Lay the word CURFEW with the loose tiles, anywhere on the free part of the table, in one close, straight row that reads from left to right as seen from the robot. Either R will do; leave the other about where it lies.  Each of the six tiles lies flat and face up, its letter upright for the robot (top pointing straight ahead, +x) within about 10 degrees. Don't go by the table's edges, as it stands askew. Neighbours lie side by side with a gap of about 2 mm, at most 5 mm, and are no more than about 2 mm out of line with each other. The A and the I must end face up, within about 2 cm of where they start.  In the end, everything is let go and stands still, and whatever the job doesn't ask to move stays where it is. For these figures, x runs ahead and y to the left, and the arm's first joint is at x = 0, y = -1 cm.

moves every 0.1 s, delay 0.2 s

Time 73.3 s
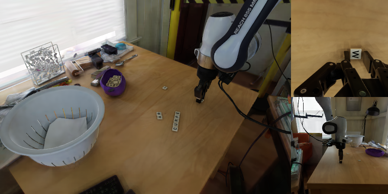C540 R562630403501600501440501420025e607470361

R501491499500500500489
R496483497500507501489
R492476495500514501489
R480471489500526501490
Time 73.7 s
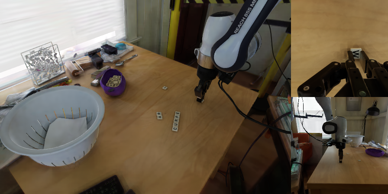C540 R562630403501600501439501421017e607469360

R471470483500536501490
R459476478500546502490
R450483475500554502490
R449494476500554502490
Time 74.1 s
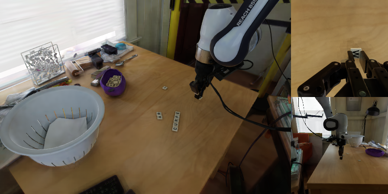C540 R556622399501600501417501444017e609467354

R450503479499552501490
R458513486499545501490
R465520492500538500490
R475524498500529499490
